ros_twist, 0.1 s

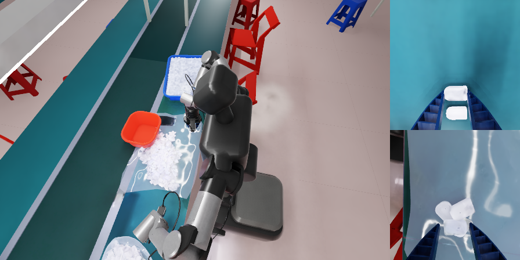R 208 -275 19, -3 1 -100, 97 22 -3, 41. L 250 430 1, 0 0 -100, -100 -1 0, 30. Camera 31 498 1203, 11 -53 -84, -98 -20 0

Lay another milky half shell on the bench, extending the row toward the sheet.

right_twist: {linear: {x: 0.000, y: 0.000, z: 0.000}, angular: {x: 0.00, y: 0.00, z: 0.00}}
right_gripper: {position: 0.025}
left_twist: {linear: {x: 0.000, y: 0.000, z: 0.000}, angular: {x: 0.00, y: 0.00, z: 0.00}}
left_gripper: {position: 0.044}
